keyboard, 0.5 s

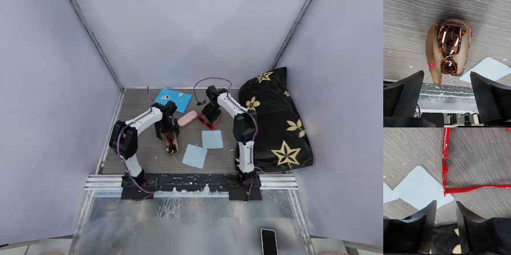R 132 867 555, -19 98 5, 62 8 78, 37. L -151 867 435, 0 100 2, 97 -1 22, 88. Camera 954, -1 87 50, 100 1 0

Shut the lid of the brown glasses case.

L> d11 f36 w7
